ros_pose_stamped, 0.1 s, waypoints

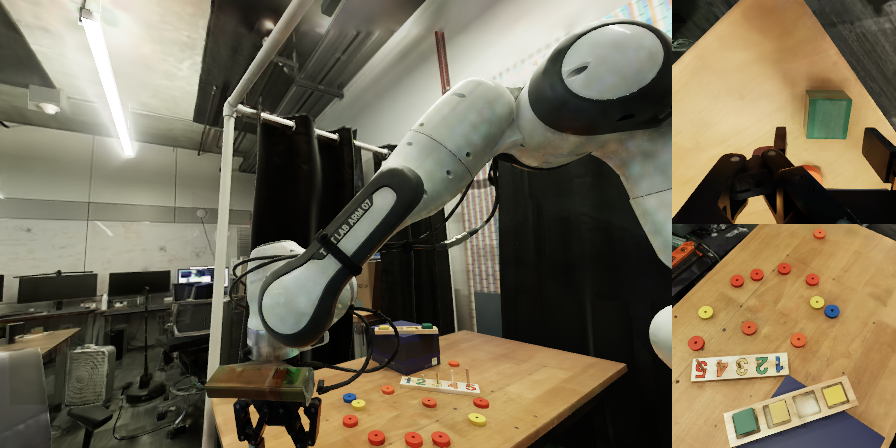R 414 403 72, 4 -2 -100, 57 82 0, 56. Camera -62 505 381, 90 -42 14, -41 -91 -5
pose: {position: {x: 0.4141, y: 0.4029, z: 0.0720}, orientation: {x: 0.297, y: 0.955, z: -0.005, w: 0.022}}
gripper: {position: 0.0558}

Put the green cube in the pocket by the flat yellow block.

pose: {position: {x: 0.4231, y: 0.4079, z: 0.0725}, orientation: {x: 0.305, y: 0.952, z: -0.007, w: 0.033}}
gripper: {position: 0.0547}
